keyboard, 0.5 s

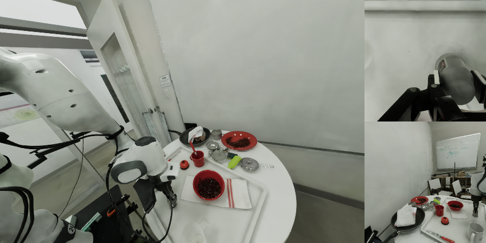R -187 505 300, -2 100 -2, -67 0 74, 37. Camera 592, -10 38 92, 97 25 0

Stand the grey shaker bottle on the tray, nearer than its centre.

> d1 f18 s24 x37
